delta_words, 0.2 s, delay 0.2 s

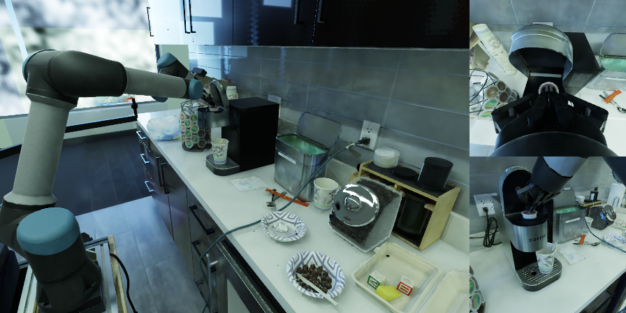R -111 264 1223, 60 69 41, 56 1 -83, 1. Camera 599, 0 41 91, 100 0 0

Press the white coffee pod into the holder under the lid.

R down 24 tipnear 1 tipleft 1 close 1
